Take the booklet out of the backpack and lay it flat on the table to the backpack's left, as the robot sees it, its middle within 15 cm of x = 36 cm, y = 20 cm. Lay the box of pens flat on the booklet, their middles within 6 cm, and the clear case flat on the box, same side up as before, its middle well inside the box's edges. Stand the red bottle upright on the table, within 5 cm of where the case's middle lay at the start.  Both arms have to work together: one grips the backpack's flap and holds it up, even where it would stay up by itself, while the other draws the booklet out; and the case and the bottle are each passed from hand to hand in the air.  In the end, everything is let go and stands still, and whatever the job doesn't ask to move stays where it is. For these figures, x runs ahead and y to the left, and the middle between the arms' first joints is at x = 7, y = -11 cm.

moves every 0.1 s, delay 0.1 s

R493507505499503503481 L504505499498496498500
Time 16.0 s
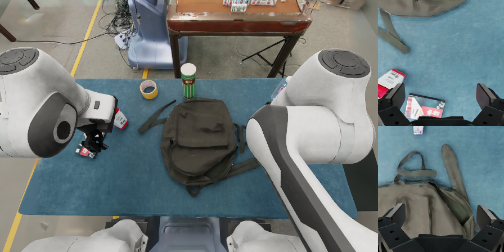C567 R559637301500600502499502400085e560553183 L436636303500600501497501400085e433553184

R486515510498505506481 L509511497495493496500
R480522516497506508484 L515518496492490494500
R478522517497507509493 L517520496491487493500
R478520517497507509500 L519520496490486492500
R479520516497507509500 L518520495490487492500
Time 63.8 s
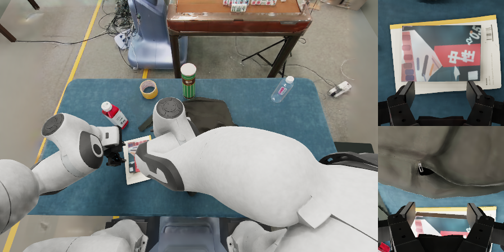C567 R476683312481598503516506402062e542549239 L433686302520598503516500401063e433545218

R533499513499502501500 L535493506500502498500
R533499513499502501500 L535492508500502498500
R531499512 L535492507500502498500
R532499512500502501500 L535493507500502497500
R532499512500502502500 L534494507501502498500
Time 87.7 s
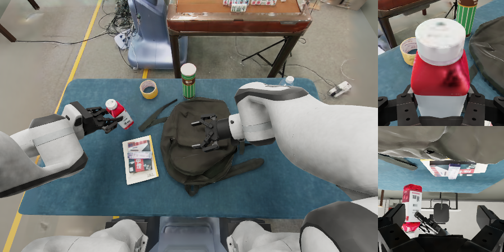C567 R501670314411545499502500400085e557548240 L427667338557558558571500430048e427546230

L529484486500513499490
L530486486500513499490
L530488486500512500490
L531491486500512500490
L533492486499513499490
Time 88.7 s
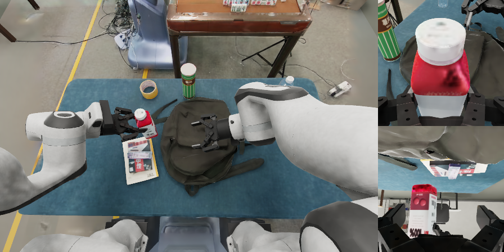C567 R501670314411545499502500400085e557548240 L459661322578558525531499405048e428545220

L531493488501512500490
L532493487500512500490
L531493487500512500490
L532493489500511499490
L532493491500510499490
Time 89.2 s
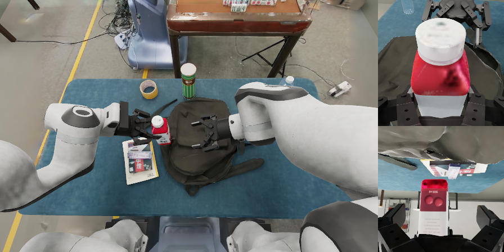C567 R501670314411545499502500400085e557548240 L475659315581558507509500400048e430545220

L533495495500506499490
L534497498500503500490
L521497501
L518497502
L517496504
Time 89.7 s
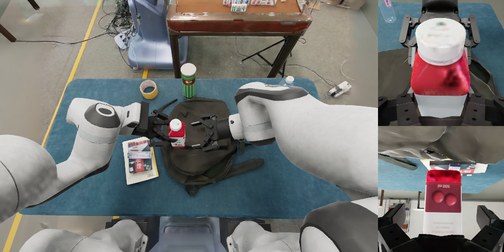C567 R501670314411545499502500400085e557548240 L488658313581558502502500400048e432545221

L523497503
L516498502
L509498503
L508497502
L512497502
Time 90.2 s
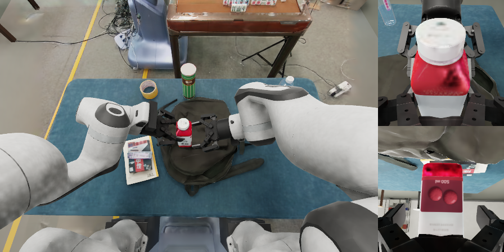C567 R501670314411545499502500400085e557548240 L495658313581558502502500400048e433545222

L511497502
L509497502
L508497502
L509497502
L508497502
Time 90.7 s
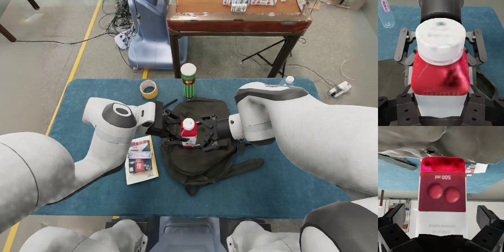C567 R501670314411545499502500400085e557548240 L500658313581558502502500400048e434545223

L505497502
L502497501
L501497502
L501497501
L501497501
L501497501
L501497501
L501498500
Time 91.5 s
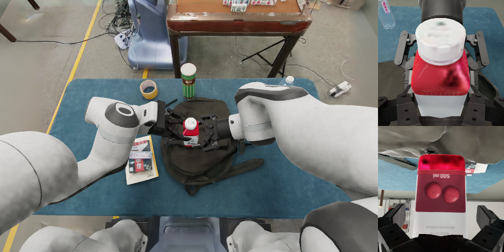C567 R501670314411545499502500400085e557548240 L501658314582558502503500400048e434545223

hold
hold
hold
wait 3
R500500500500500500460
R499500500500500500460
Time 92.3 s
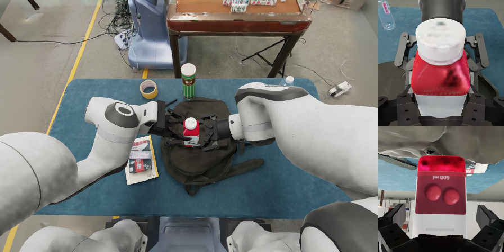C567 R501670314411545499502500400081e557548240 L501657313582558502503500400048e434545223

R499500500500500500460
R499500500500500500460
R500500500500500500460
R500500500500500500460
R499500499500500500460
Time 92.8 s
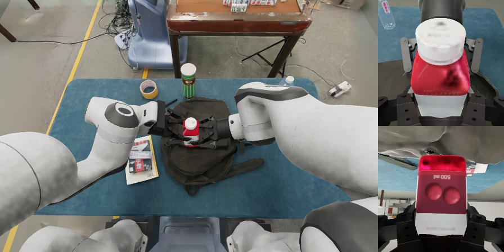C567 R502670314411545499502500400048e557548240 L501658313582558502503500400048e434545223

R499500500500500500460
R499500500500500500460
R499500500500500500460 L501499501500501499537
L501500501500501499537
L501500501500500500537
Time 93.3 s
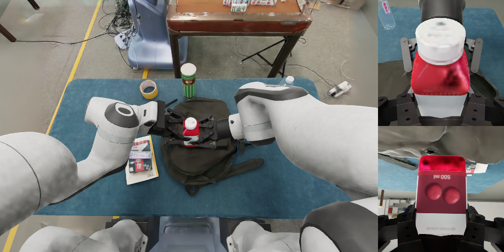C567 R501669314411545499502500400048e557548240 L501657313582557502502500400055e434545223

L499502501499500501530
R514498502 L490500498499500501522
R527497502 L482493498500500500514
R537497501 L476488499500500500506
R536497501 L477487496
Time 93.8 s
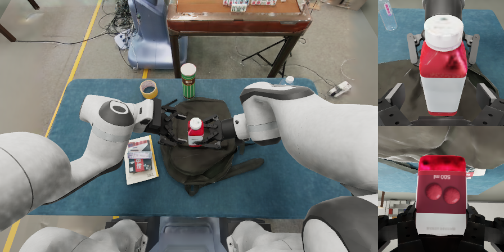C567 R510670314411545499501500400048e559548240 L496654314582557502503500400085e433545221

R534498502500500500490 L479489497
R535498503500501500490 L478489498
R536500504500503501490 L487494498
R535500504500503501490 L495500498
R535501505500503500490 L501504498
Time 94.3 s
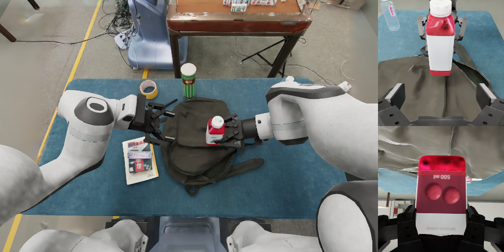C567 R528670316411545503497500400048e563548241 L488649313582557501502500400085e430545215

R535500506499504500490 L500503500
R535500506500504501490
R535500505500504501490
R535501506500504500490
R535500506500504500490
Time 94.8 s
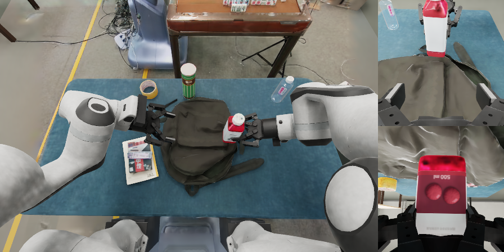C567 R546671319412546510488500401048e567550244 L488650313582557501502500400085e430545215

R534500505500504501490
R535500505500504501490
R535501505500503500490
R535501505500503500490
R535502504499503501490
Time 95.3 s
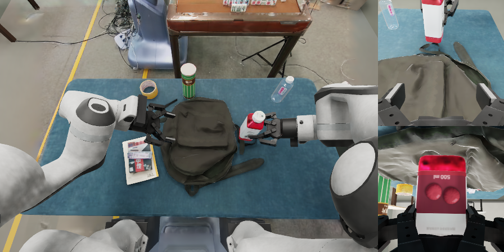C567 R564672322413546517481500402048e572552249 L488650313582557501502500400085e431545216

R535504502500504501490
R535505502500503500490
R534505502500503500490
R534507500500502501490
R535509499500503501490
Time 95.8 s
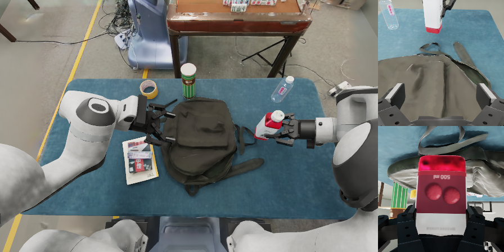C567 R582675323414546523474500403048e577556255 L488650313582557501502500400085e431545216

R534510497
R533509498500502500490
R532509498500502501490
R534511497500502501490
R532514497500502501490
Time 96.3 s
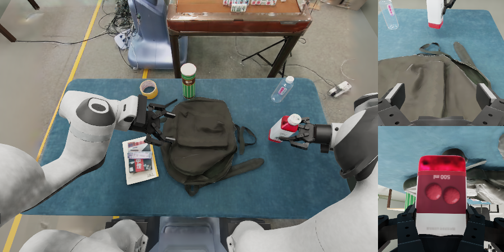C567 R600681321415545527469500405048e584563263 L488650313582557501502500400085e431545216

R527515498
R515509499
R506511500
R501513501
R501516500500501500490
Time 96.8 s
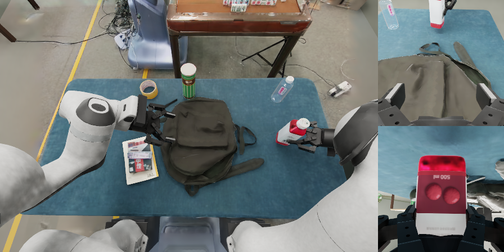C567 R607689321415546528468500405048e590570268 L488650313582557501502500400085e431545216

R502513499
R503507500
R502505500
R501507500
R500507500
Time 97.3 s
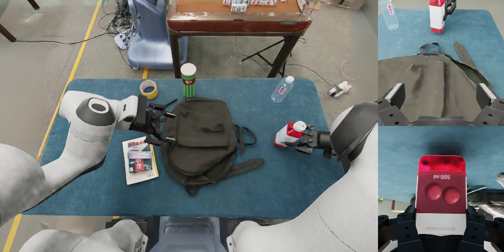C567 R607694320416546528468500405048e592573270 L488650313582557501502500400085e431545216

R501506500
R502505500
R501503500
hold
hold
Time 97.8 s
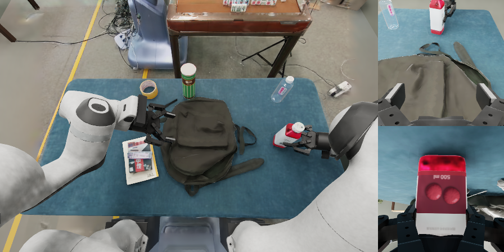C567 R607696321416545529468500405048e593574271 L488650313582557501502500400085e431545216

hold
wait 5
R501501500500500500537
R500501500500500500537
R500501500500500500537
R500499499500500500530
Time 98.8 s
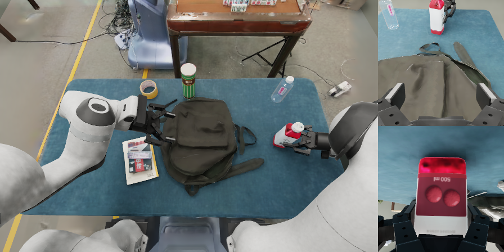C567 R607697321416546529468500405063e593575271 L488650313582557501502500400085e431545216

R511493496500500500522
R521490492500500500513
R529488490500500501505
R529489489
R526485490
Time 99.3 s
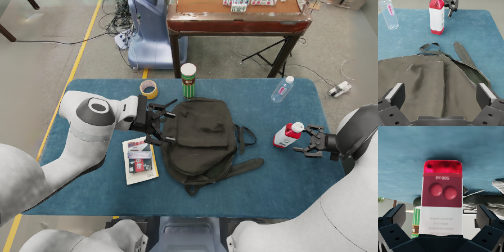C567 R618693317416545530467500406084e596575269 L488650313582557501502500400085e431545216

R525479491
R522468493
R519464493
R508478496
R501494498
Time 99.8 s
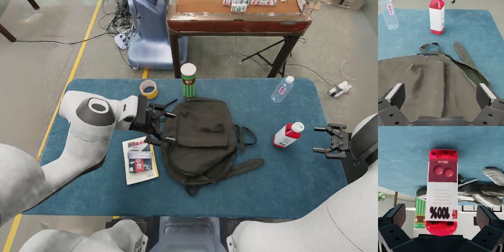C567 R629679314416545530467501406084e599573265 L488650313582557501502500400085e431545216

R496505499
R498503499
hold
hold
hold
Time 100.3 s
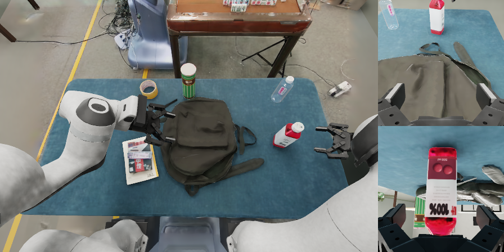C567 R628680314416545529467500405084e599572264 L488650313582557501502500400085e431545216

hold
hold
hold
hold
hold
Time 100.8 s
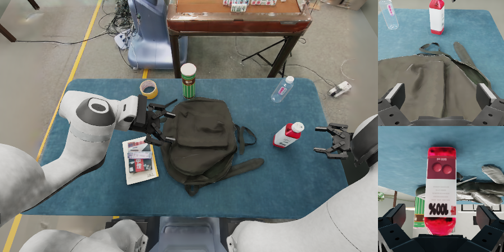C567 R628680314415545529468500405084e599572264 L488650313582557501502500400085e431545216

hold
hold
hold
hold
hold
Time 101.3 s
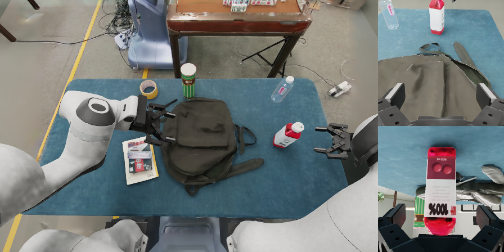C567 R628680314415545529468500405084e599572264 L488650313582557501502500400085e431545216

hold
hold
hold
hold
hold
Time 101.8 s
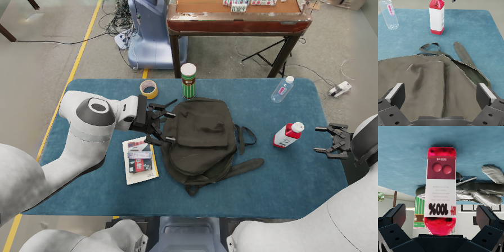C567 R628680314415545529468500405084e599572264 L488650313582557501502500400085e431545216

done
